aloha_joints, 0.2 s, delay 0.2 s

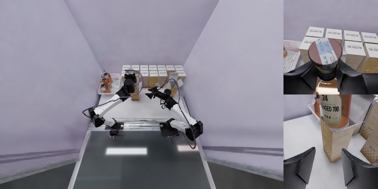R joints 28 59 45 12 -32 0, 265 -57 309, 49 87 -2, 87 -49 -1, 54. L joints -47 80 81 5 -52 0, 369 100 426, 100 8 6, 7 -99 8, 32. Camera -165 11 956, 53 -1 -85, 0 -100 1
[-0.826, 1.401, 1.413, 0.080, -0.901, -0.005, 0.35, 0.494, 1.023, 0.794, 0.204, -0.552, 0.001, 0.59]

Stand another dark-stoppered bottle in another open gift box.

[-0.819, 1.341, 1.342, 0.172, -0.871, -0.010, 0.00, 0.494, 1.023, 0.794, 0.204, -0.552, 0.001, 0.57]
